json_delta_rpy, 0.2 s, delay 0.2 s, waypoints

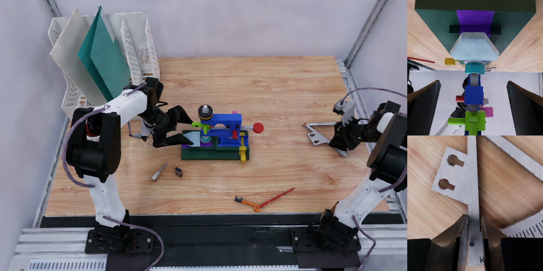R 325 -406 30, 49 46 -74, 64 -77 -6, 13. L 331 105 92, -3 -53 -85, 100 -1 -2, 76. Camera -200 51 920, 53 0 -85, -1 -100 -1

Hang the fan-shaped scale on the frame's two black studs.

{"right": {"position": {"x": 7.2, "y": -3.2, "z": 22.5}, "rotation": {"roll": -0.5, "pitch": -3.2, "yaw": 0.5}, "grip": 0.00}, "left": {"position": {"x": 0.6, "y": -0.1, "z": 0.0}, "rotation": {"roll": 0.2, "pitch": -0.1, "yaw": -0.2}}}
